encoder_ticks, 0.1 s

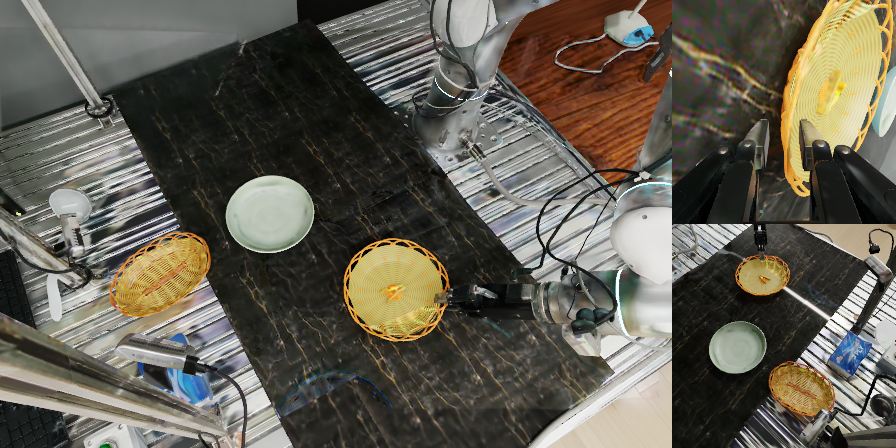R joints 99 -40 -12 117 -28 29 65, 272 387 36, 51 -51 -69, 49 -49 72, 22. Camera 611 507 894, -24 -39 -89, -88 47 3
3180,1594,1911,3379,1729,2375,2784,22

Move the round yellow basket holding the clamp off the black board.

3179,1593,1911,3380,1728,2376,2784,0
